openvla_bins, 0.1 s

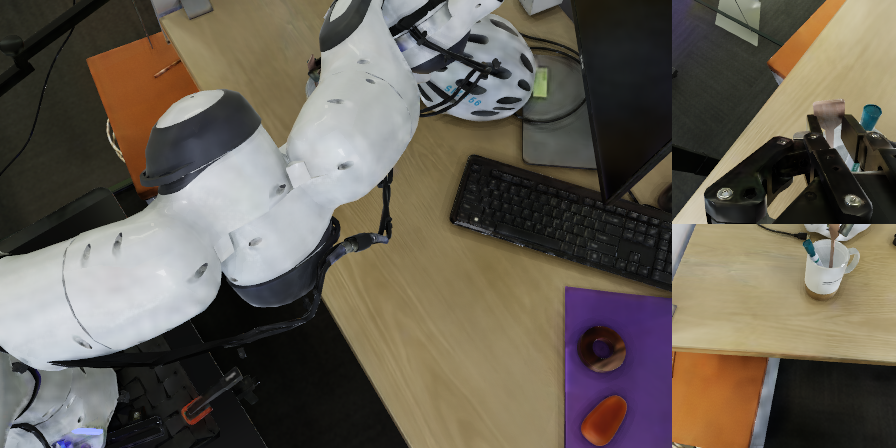R -27 -258 1150, -68 18 71, 36 -76 54, 24. Camera 1167, 0 -37 -93

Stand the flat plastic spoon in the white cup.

128 129 130 128 128 128 0
